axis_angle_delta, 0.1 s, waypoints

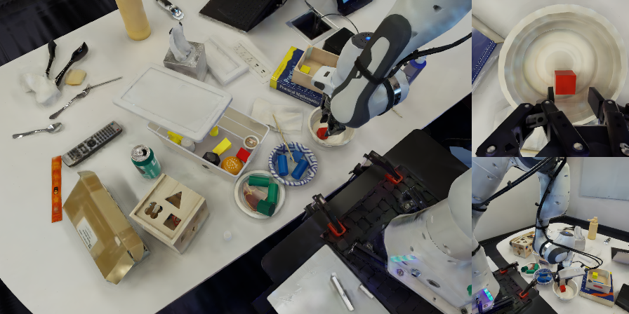R 377 -153 67, -1 2 -100, -86 51 2, 47. Camera 151 400 896, 35 -28 -89, -63 -78 0

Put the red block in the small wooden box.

position: 0.2 -0.4 -1.5; rotation: -0.87 -0.47 0.16 0.9; gripper: 4.6
